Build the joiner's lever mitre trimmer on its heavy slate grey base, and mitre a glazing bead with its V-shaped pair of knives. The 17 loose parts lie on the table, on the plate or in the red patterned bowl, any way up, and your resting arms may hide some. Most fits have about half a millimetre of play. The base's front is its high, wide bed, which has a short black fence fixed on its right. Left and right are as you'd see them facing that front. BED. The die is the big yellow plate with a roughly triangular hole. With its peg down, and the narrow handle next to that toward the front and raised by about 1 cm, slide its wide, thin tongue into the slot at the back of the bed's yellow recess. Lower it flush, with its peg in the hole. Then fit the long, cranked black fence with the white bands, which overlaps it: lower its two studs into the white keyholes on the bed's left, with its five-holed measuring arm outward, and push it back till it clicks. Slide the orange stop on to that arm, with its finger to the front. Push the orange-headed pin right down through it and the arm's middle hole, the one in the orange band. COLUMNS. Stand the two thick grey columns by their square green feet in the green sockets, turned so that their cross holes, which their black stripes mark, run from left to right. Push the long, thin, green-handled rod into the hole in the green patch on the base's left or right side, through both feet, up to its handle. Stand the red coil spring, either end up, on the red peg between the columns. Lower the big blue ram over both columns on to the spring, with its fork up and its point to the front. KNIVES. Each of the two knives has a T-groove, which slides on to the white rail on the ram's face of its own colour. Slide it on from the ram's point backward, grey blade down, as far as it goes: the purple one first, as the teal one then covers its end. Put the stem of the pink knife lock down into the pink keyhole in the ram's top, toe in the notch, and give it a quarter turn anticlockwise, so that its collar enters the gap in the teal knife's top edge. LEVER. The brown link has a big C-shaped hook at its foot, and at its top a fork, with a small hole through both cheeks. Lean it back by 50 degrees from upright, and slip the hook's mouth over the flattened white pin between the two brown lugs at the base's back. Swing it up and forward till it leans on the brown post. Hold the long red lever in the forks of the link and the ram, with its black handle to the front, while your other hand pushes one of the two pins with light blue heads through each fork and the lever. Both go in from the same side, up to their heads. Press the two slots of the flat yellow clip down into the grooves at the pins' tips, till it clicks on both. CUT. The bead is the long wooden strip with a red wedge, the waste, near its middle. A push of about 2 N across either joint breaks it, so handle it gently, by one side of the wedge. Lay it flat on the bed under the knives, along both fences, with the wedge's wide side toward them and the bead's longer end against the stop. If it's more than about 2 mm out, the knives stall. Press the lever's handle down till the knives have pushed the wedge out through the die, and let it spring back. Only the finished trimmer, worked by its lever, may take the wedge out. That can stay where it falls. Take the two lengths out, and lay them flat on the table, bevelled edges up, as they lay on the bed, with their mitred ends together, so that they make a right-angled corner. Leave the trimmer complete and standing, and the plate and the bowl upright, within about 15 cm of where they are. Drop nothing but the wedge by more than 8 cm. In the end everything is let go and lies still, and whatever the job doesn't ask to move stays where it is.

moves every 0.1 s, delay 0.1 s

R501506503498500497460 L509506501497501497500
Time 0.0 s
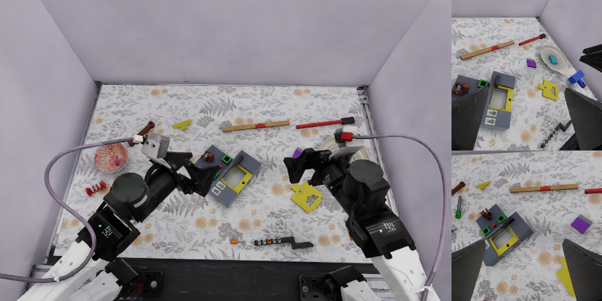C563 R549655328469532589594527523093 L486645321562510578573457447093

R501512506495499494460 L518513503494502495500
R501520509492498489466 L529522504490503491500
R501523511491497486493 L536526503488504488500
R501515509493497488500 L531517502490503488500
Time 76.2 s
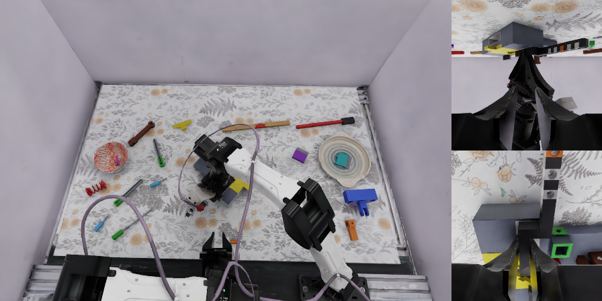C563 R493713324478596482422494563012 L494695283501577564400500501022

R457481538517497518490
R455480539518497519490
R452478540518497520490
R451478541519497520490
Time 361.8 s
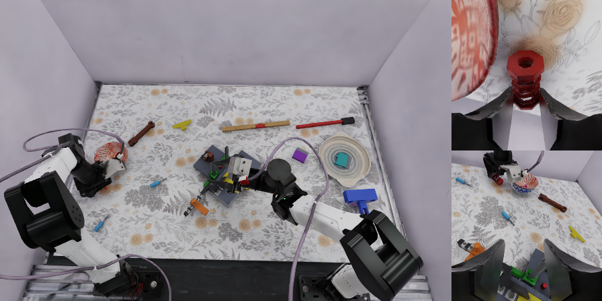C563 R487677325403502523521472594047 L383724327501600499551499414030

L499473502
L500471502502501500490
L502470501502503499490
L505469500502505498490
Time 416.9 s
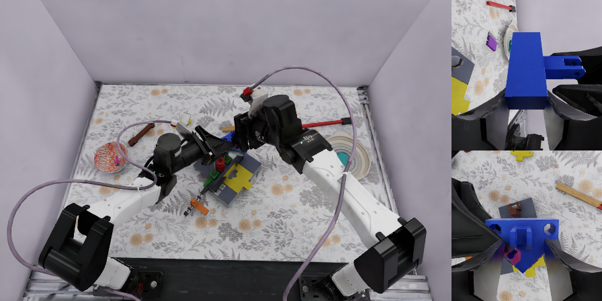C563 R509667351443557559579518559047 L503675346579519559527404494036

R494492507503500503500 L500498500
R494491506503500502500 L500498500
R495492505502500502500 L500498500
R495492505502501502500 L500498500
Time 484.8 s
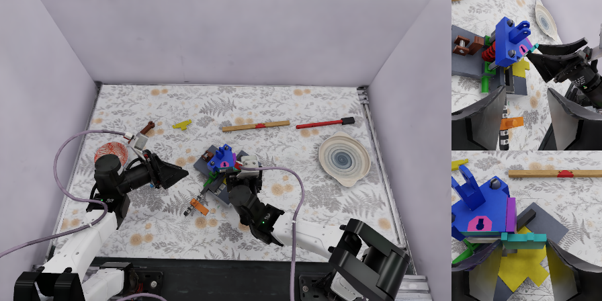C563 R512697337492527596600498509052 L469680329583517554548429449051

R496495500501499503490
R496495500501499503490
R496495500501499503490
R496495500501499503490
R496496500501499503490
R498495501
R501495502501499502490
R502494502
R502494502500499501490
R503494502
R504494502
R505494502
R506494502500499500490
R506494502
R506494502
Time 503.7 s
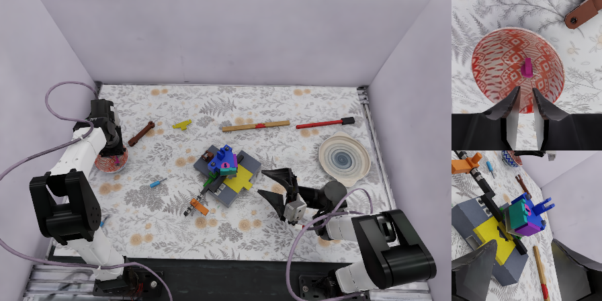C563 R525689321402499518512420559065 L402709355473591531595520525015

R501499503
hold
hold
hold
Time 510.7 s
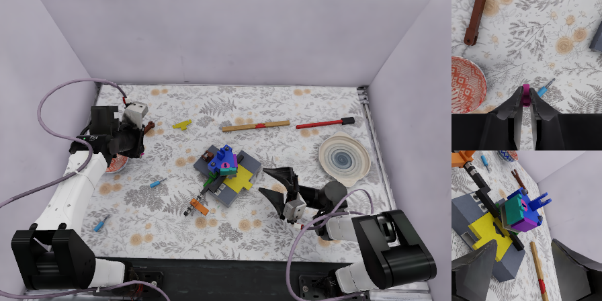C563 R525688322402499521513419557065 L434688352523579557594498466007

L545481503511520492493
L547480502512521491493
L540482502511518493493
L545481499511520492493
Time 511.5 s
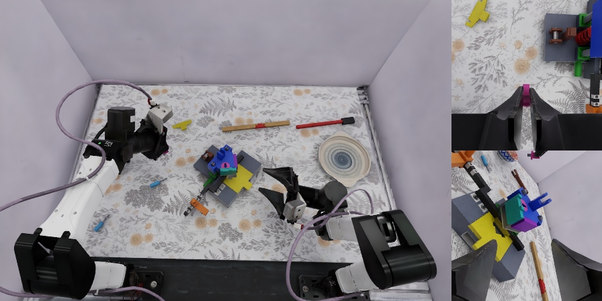C563 R525688322402499521513419557065 L455683350550567554578493437007

L540480495511519491493
L544479492511521490493
L546479490512522489493
L539481491511519491493
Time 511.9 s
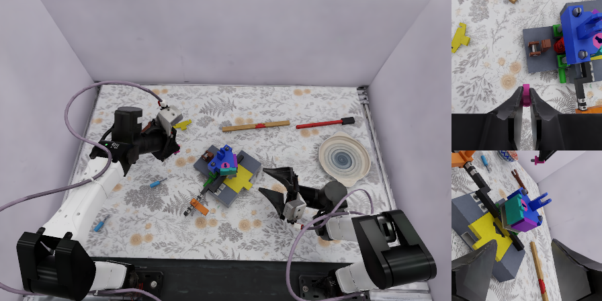C563 R525688322402499521513419557065 L465681349562561549567492426007

L544480488512521490493
L545478488513522489493
L548478485513524488493
L550479483513525488493
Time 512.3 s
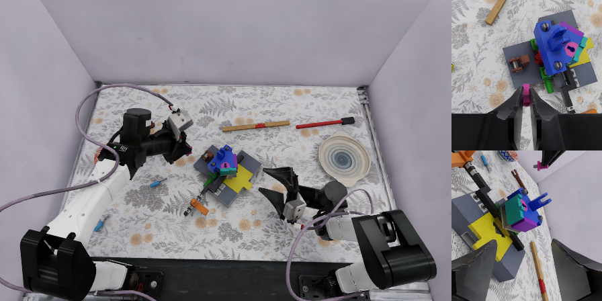C563 R525688322402499521513419557065 L475679346574553542553493415007

L545481484512523488493
L541485485511522489493
L536489486509520490493
L533492488508518490493
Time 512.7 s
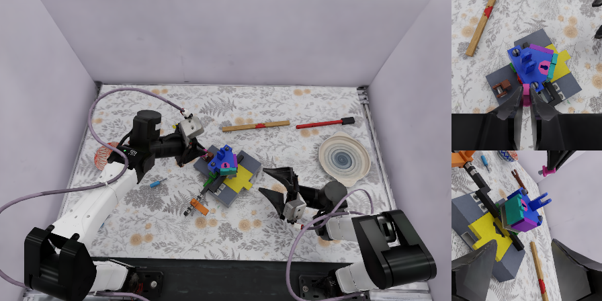C563 R525688322402499521513419557065 L486676342585543531536496407007

L531498489506517491493
L529501489505516492493
L527502490505515492493
L526503490505514492493
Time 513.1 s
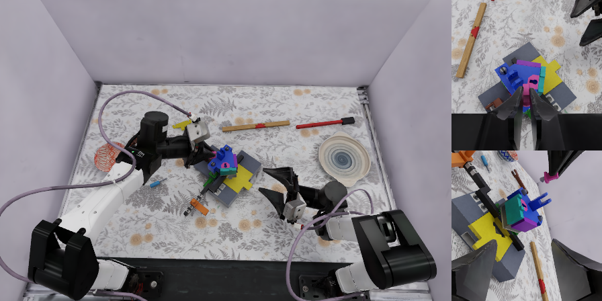C563 R525688322402499521513419557065 L492676340591536522524498403007

L524507492504513492493
L523509494503512493493
L519511497502510494493
L516510498502508494493
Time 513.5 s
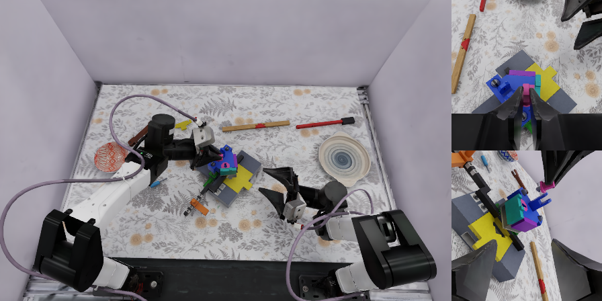C563 R525688322402499521513419557065 L497679339594531515516500401007

L513506496502506495493
L511506495501505496493
L510504495501505496493
L509504495500505496493
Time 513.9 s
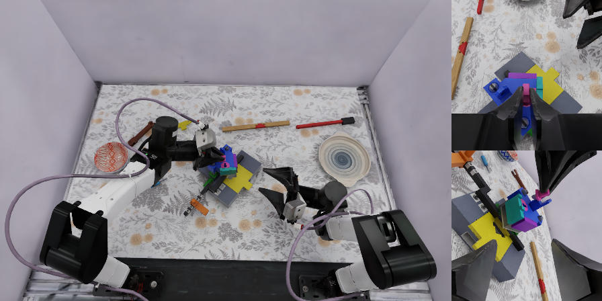C563 R525688322402499521513419557065 L499682340595529513514502401007

L508507494499504497493
L508508494498504497493
L507506494498504498493
L507506494498504498493
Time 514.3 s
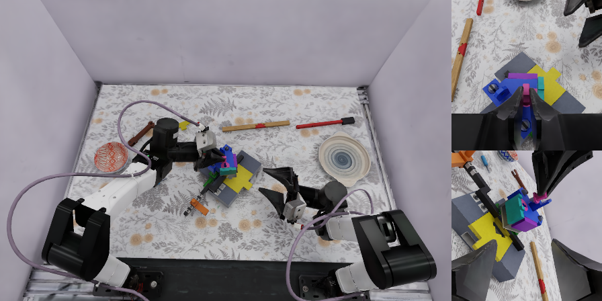C563 R525688322402499521513419557065 L499684340595528513513502401007

L507507493498504498493
L507505493499503498493
L507504493499503498493
L507502494499503498493
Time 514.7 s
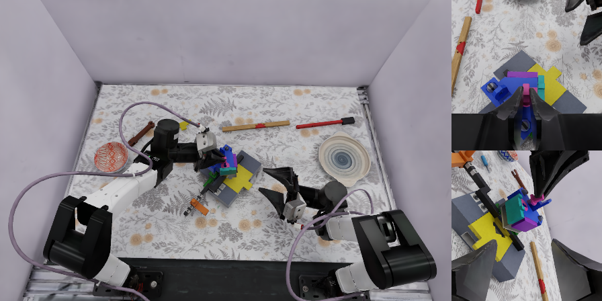C563 R525688322402499521513419557065 L499686340595528513513502401007

L507500494499503498493
L507500494498503498493
L507501494498503498493
L506501494498503498493
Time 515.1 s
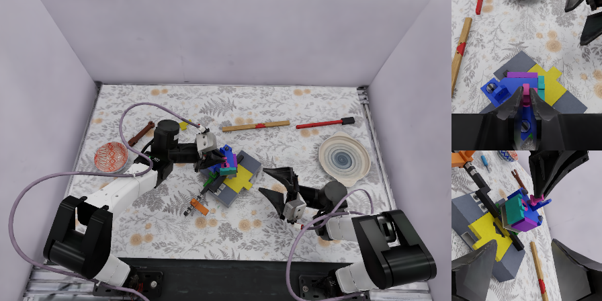C563 R525688322402499521513419557065 L500686340595527513512503401007

L504501495498503499493
L502500497
hold
hold
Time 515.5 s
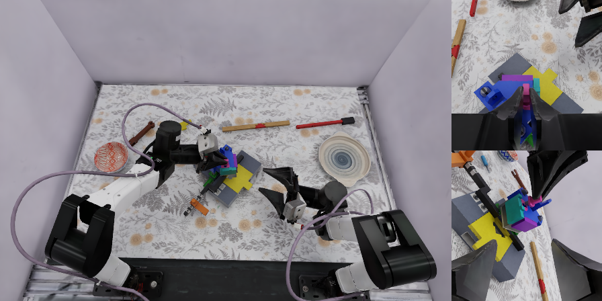C563 R525688322402499521513419557065 L501687338596526510510501401007

hold
hold
hold
L498499501500499498493
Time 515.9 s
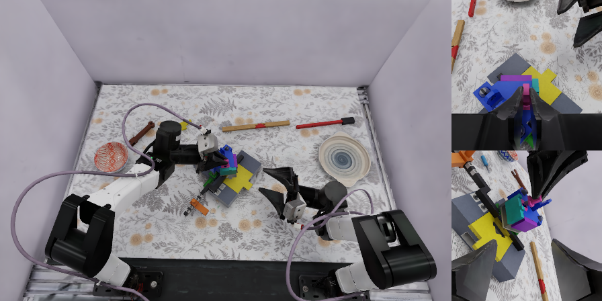C563 R525688322402499521513419557065 L501687338596526509510501400007

L497498502501499497493
L497498502502499495493
L496500501502500494493
L496501500502500493493
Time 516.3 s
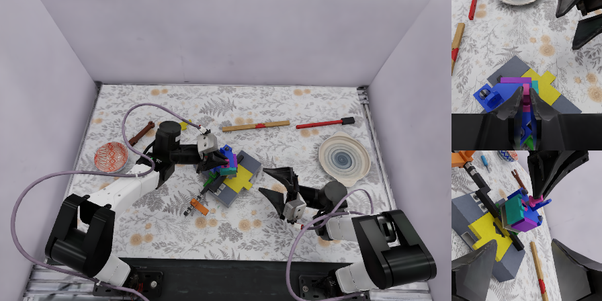C563 R525688322402499521513419557065 L502686338597524509509500400007

L495499502502500493493
L494498503502499493493
L494496504503499493493
L494497504503498495493
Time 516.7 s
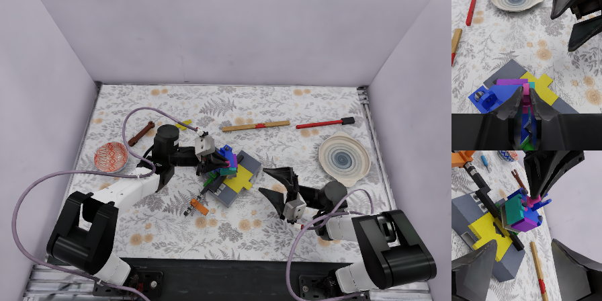C563 R525688322402499521513419557065 L502686337598518507507500400007

L494498504502498497493
L494499504502498498493
L494500504
L493501504
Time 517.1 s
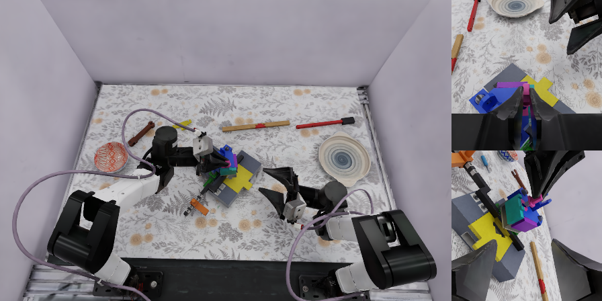C563 R525688322402499521513419557065 L502685337599515507507501400007

L494502504
L496502502
hold
hold
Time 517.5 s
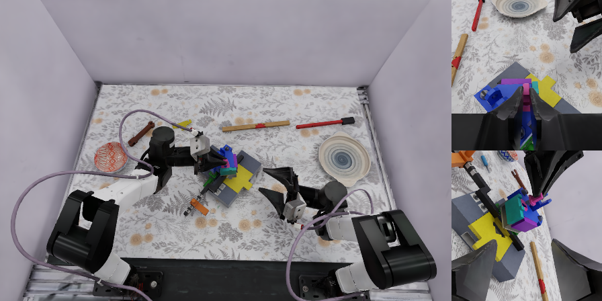C563 R525688322402499521513419557065 L500686338599514509508502400007

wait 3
L501500500
L502500499
L502500499
L502500499
L502501499
L502502499
L502502499
L501502500
L501503501
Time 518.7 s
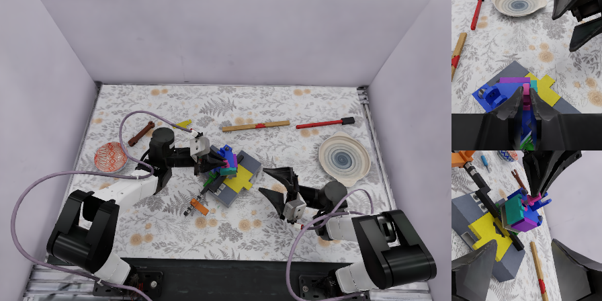C563 R525688322402499521513419557065 L500686337599514508508501400007

L501503501
L501503501
L501503501
L501503501
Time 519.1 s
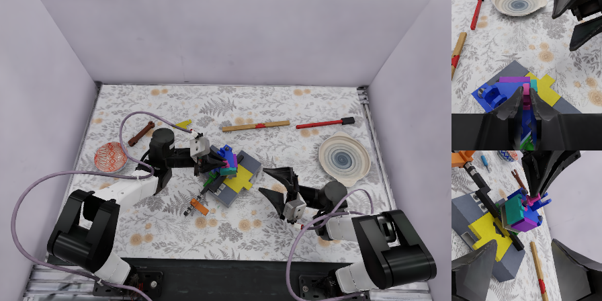C563 R525688322402499521513419557065 L500687337599514509508502400007

L501504501
L501504501
L501504501
L501504501
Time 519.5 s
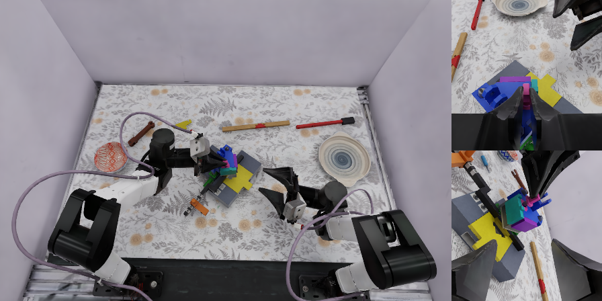C563 R525688322402499521513419557065 L500687338599514509509502400007

L501504501
L500503500
L500503500
L500502500
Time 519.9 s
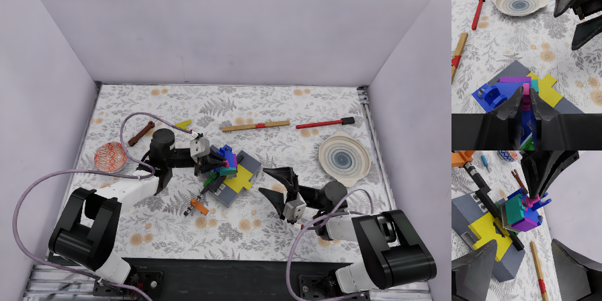C563 R525688322402499521513419557065 L500687338599513509509503400007

L500502500
L500503500
L500502500
L500502500
L500502499
L500502499
L500502499
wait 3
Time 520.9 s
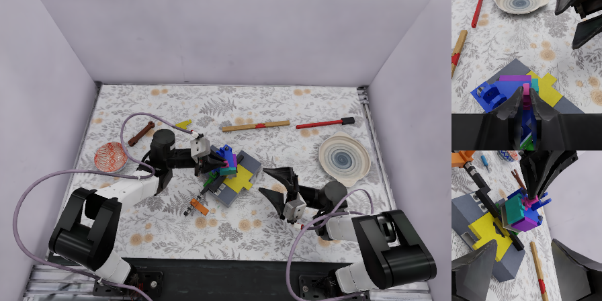C563 R525688322402499521513419557065 L500688338599514510509502400007

hold
L501500500
L501502500
L501503500
L501503500
L501502500
L501502500
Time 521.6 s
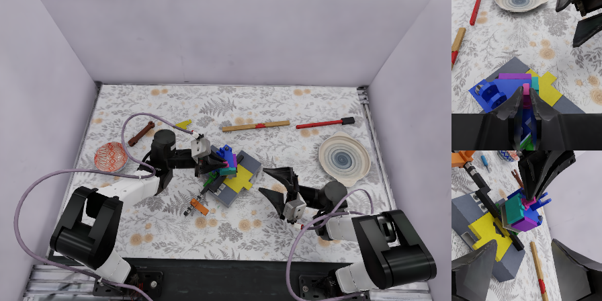C563 R525688322402499521513419557065 L500689338598515509509500400007

L501502500
L501503500
L500504499500500499493
L500505499
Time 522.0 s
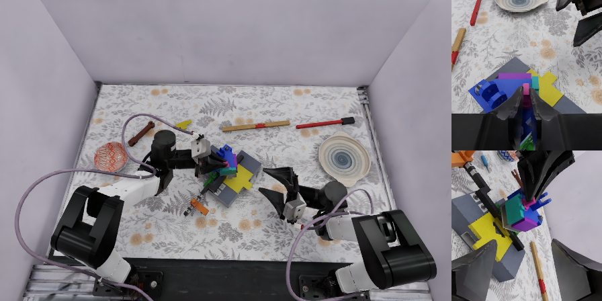C563 R525688322402499521513419557065 L500690338599514509509501400007

L500504499
L500504499
L500504499
L499504499
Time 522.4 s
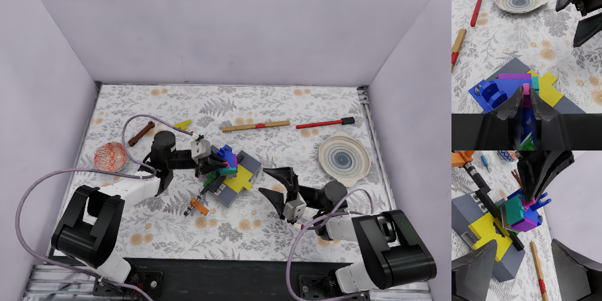C563 R525688322402499521513419557065 L500690338599514509509501400007

L499504499
L499504499
L499504499
L499504500
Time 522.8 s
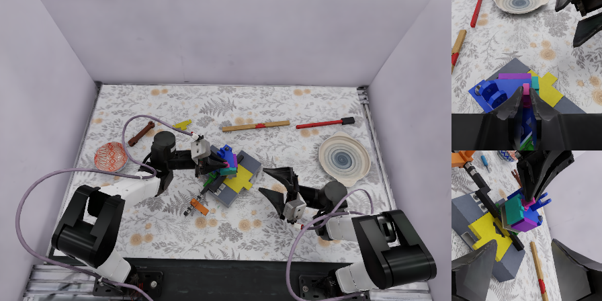C563 R525688322402499521513419557065 L500690338599513509509502400007

L499504500
L499504500
L499504500
L500500500500500500493
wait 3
L500502500499499500493
L500503499499498501493
L500503499499495500493
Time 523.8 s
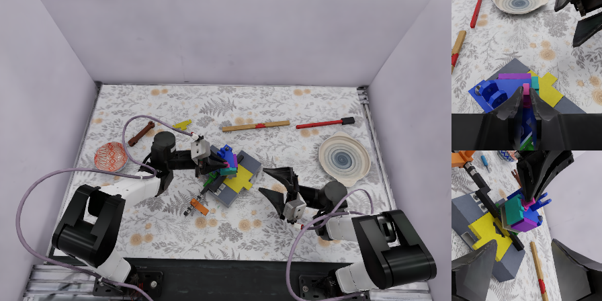C563 R525688322402499521513419557065 L501690338599513509509502400007

L499503499498492500493
L499503499498487500493
L500502500498484501493
L500502501497481501493
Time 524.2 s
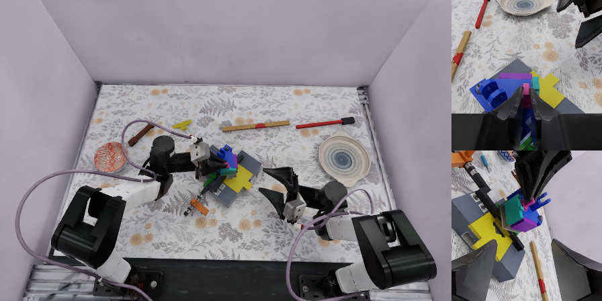C563 R525688322402499521513419557065 L500690337598511515515504401007

L500502501497479501493
L499503501496478500493
L499503501497477500493
L498504501496477500493
